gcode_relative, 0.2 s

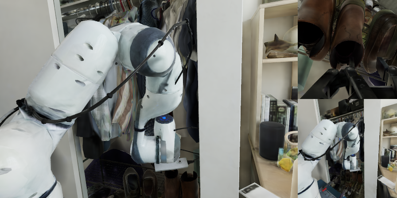R 559 -33 -23, 37 23 -90, -58 81 -3, 43. Camera -150 -413 481, 83 53 -17, 53 -85 -7

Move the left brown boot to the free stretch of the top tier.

G91 G1 X0.9 Y0.6 Z-2.1 A0.0 B0.0 C0.0 S42.3
